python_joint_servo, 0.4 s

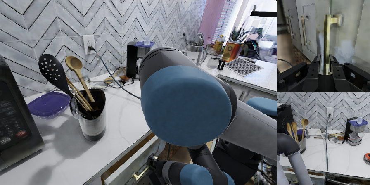R joints -133 -25 146 -233 -124 -47, 247 255 -145, 62 -16 -77, 78 0 63, 17. Camera 75 566 464, 57 -63 -53, -72 -70 6
arm.servo_j([-2.324, -0.435, 2.543, -4.062, -2.170, -0.813])
arm.gripper.move(0.017)

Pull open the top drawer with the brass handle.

arm.servo_j([-2.262, -0.432, 2.577, -4.053, -2.173, -0.745])
